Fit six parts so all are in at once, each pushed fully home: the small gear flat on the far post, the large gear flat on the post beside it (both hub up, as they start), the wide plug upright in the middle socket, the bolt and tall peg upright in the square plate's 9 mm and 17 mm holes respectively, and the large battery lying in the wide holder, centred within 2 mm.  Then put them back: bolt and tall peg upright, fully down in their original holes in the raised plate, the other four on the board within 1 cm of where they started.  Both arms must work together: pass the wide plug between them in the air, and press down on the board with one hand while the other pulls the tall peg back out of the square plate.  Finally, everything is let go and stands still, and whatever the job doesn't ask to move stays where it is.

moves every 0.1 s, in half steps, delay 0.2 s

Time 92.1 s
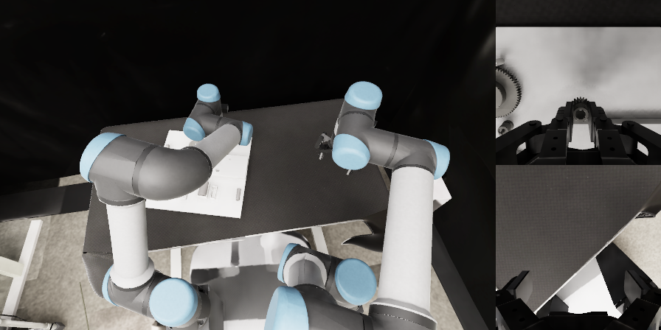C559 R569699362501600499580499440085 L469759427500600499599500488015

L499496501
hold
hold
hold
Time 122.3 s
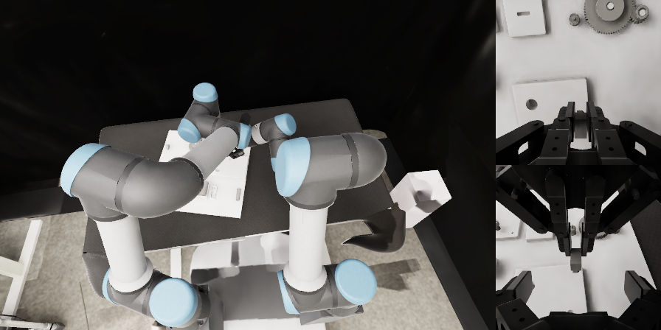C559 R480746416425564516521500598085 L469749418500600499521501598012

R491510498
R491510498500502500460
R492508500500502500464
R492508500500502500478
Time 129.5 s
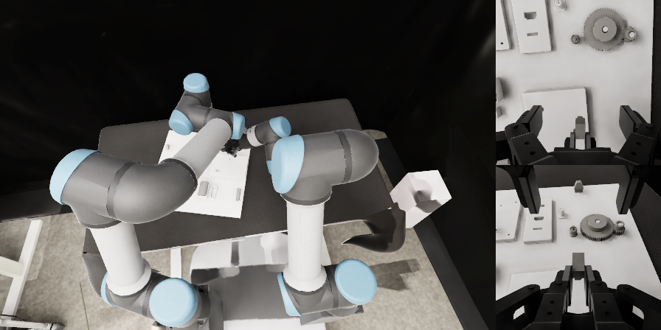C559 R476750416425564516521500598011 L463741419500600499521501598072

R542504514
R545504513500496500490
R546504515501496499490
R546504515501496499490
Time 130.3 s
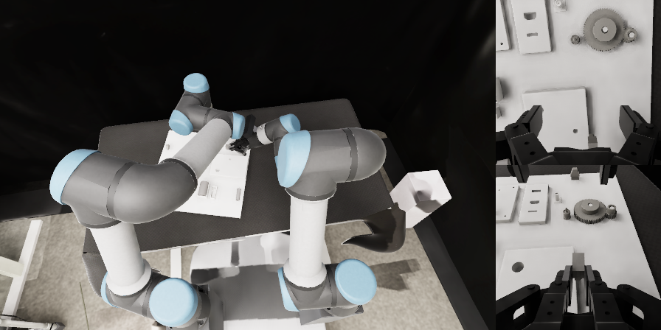C559 R485753419425565513518501598011 L463741419500600499521501598072

R545510516501496501490
R543512515500494500490
R540514515
R537516512
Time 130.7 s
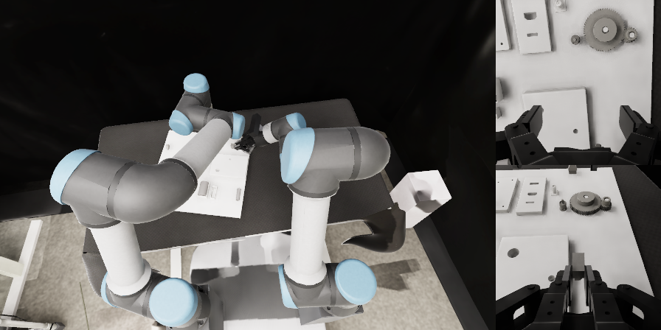C559 R491754420424564512516500599011 L463741419500600499521501598072

R535516513
R526512510500498500490
R522514509
R519514506501496499490
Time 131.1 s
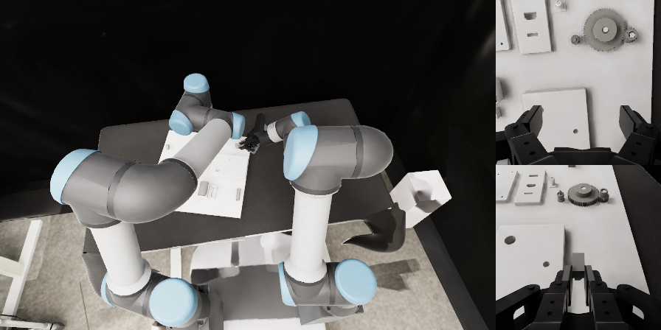C559 R495756422424565511514500599011 L463741419500600499521501598072

R517516508
R516516506
R516516506
R514516505500498500490
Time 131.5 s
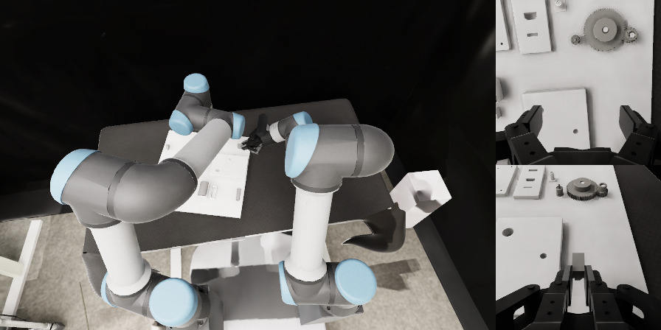C559 R497757422424565510513500599011 L463741419500600499521501598072

R514514505
R513514504
R512512505500498500490
R510508504
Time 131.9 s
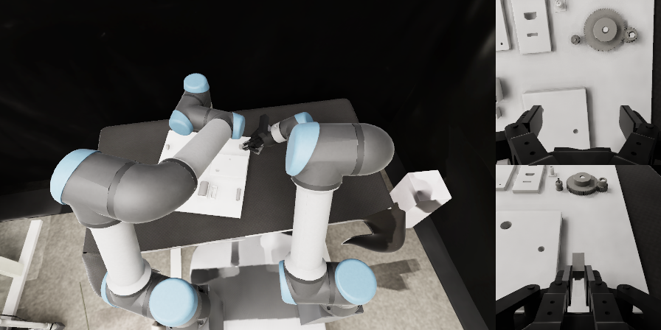C559 R498759423424565509512500599011 L463741419500600499521501598072

R507508504
R506508503
R506508503500498500490
R506508503
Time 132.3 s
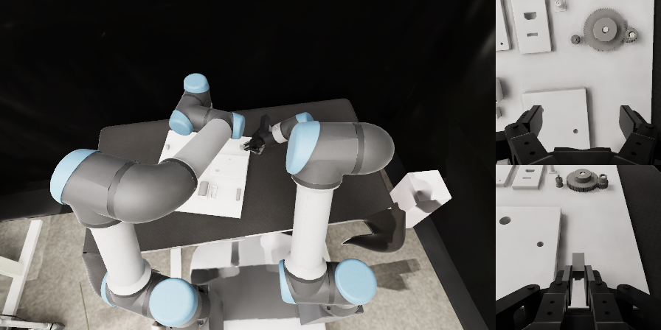C559 R499760423424565509511500599011 L463741419500600499521501598072

R506508503
R503508503
R503508503500498500490
R503508503
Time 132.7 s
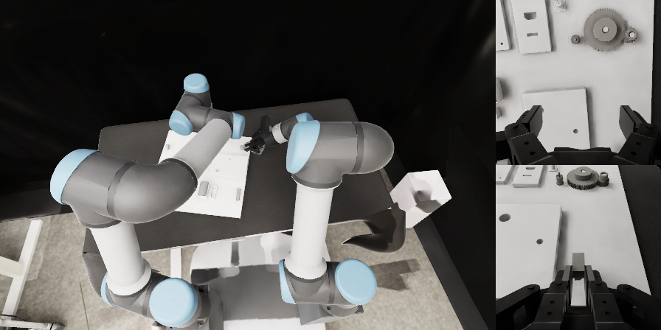C559 R499761423424565508510500599011 L463741419500600499521501598072

R503508503
R504508501500498500490
R504510501
R504508501
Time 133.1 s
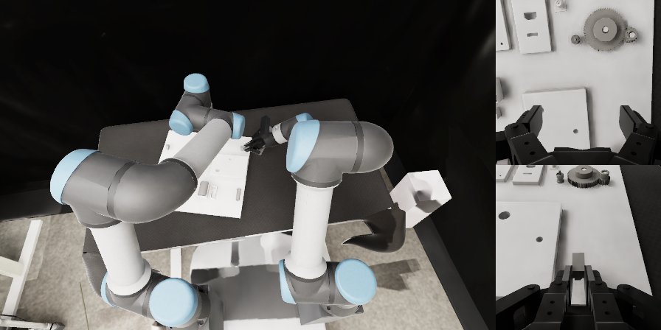C559 R499762423424565508510500600011 L463741419500600499521501598072

R504506501
R503504503
R503502503
R503502503
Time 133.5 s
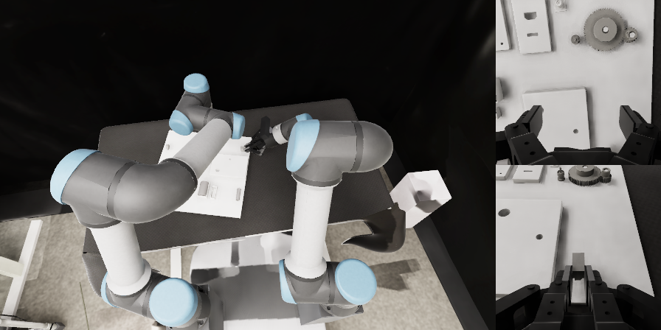C559 R500763423424565507509500600011 L463741419500600499521501598072

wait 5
R500502500
R500504500
R499506499
R499506499
R500506500
R499506499
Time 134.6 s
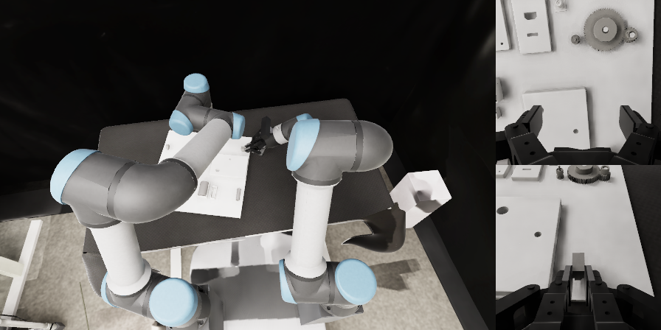C559 R500764424424565507509500600011 L463741419500600499521501598072

R499508499
R499508499
R499508499
R499506499
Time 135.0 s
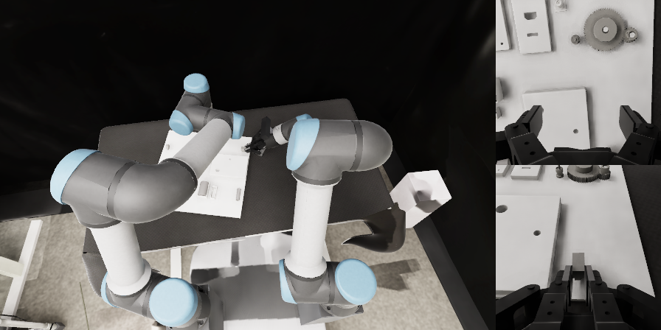C559 R500764424424565507509500600011 L463741419500600499521501598072

R499506499
R499506499
R499504499
hold
